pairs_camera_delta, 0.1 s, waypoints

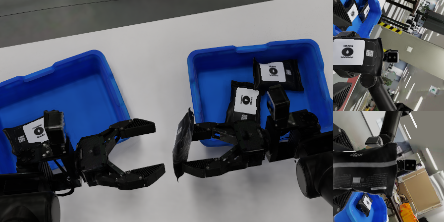R 29 80 768, -99 14 -3, -12 -72 69, 65. L -3 66 740, 98 -19 8, 19 71 -68, 95. Camera 921, 0 -32 -95

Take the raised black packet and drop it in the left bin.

R: position x=-1 y=-1 z=+0 rotation rx=+0.0 ry=-0.4 rz=-0.1 grip=-40 | L: position x=+27 y=-5 z=+1 rotation rx=+0.0 ry=-0.1 rz=+0.0 grip=+1
